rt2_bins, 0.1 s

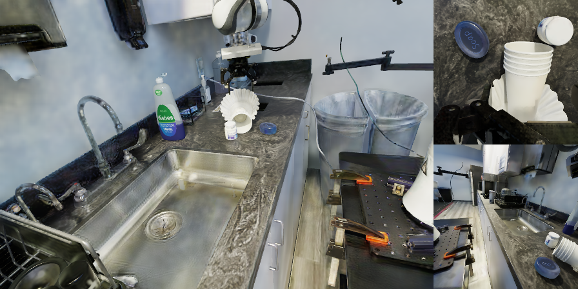R 553 -323 313, -1 0 -100, 93 37 -1, 88. Camera 275 538 569, 39 -80 -46, -92 -37 -14

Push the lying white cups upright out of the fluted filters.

0 129 127 127 128 128 127 0
